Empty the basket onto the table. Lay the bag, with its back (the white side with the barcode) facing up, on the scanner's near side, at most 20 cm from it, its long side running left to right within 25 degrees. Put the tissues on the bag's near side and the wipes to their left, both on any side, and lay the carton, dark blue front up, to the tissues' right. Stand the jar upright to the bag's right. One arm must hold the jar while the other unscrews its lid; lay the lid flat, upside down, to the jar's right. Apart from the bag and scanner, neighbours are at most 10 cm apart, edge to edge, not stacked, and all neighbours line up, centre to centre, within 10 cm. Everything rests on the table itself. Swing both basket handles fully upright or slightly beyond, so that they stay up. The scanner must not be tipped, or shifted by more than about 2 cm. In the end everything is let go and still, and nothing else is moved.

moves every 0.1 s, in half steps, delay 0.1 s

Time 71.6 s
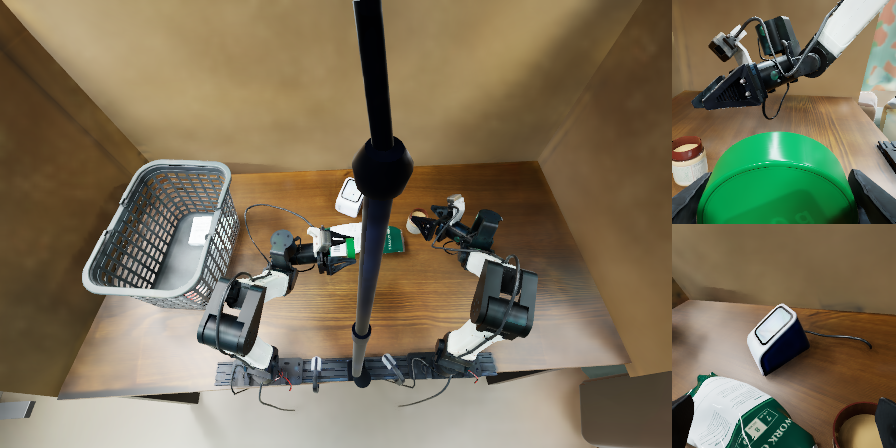C558 R562703384432517571571539559101 L507690348600497507507499400066

R375454349405462597500
R376458345399456592500
R376464345394450579500
R377470343388446568500
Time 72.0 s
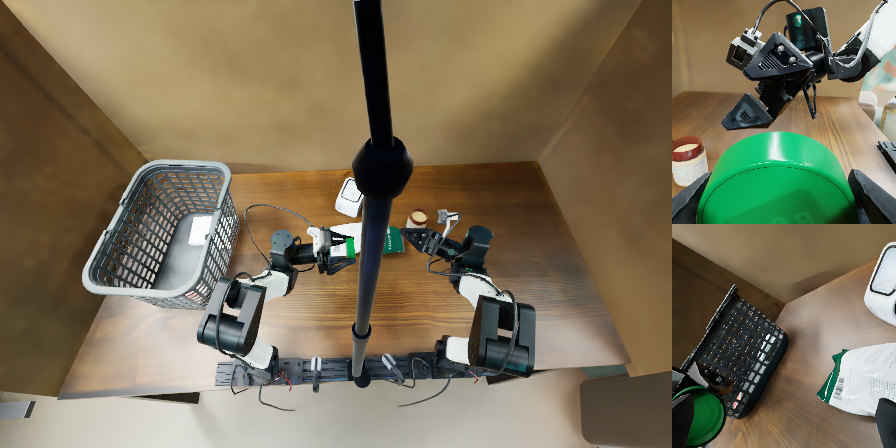C558 R543694362415507552532585542101 L507690348600497507507499400066

R382478383410454548500
R387488425431466532500
R428502463451484517500
R468510486467498509500
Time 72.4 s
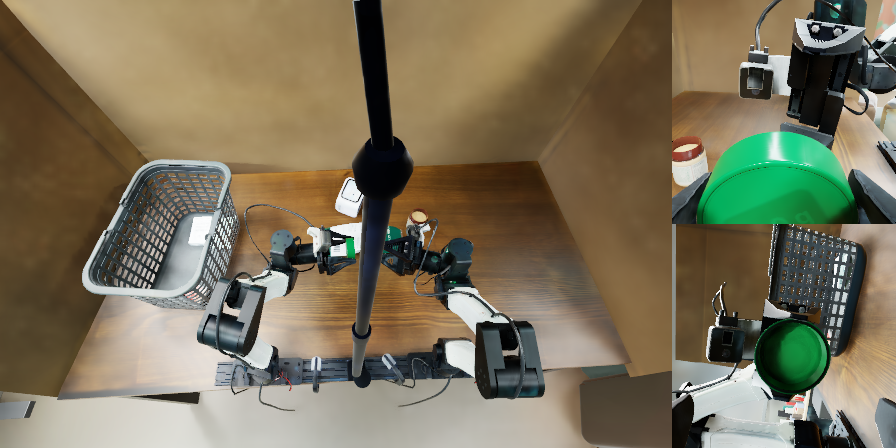C558 R524689344403500525503599510101 L507690348600497507507499400066

R492510500482506504500
R493512497490504502500
R493512495494504501500
R493512495
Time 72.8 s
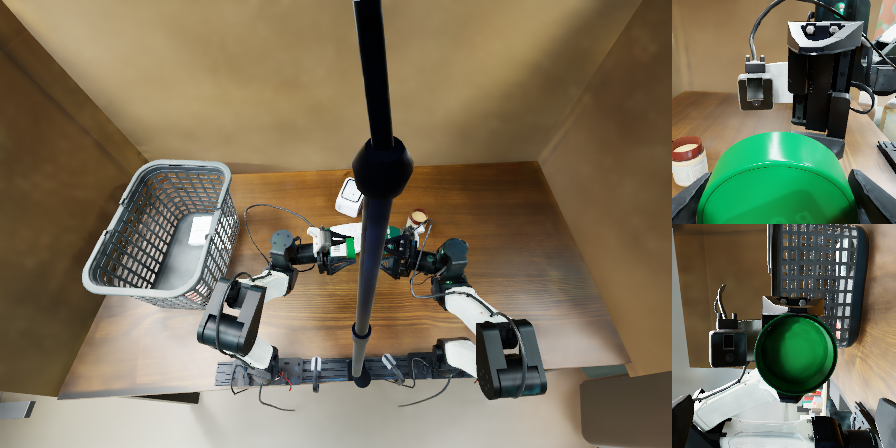C558 R522689344403500525500600500101 L507690348600497507507499400066

R495508497
hold
hold
hold
